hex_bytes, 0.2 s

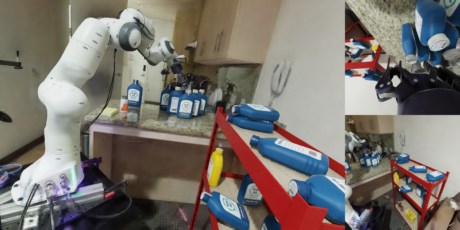R 117 123 1171, 60 80 -8, 16 -2 99, 73. Camera 342, 4 27 96, 99 -15 0

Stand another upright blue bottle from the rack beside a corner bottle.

7DC68B82A7E38117D227B
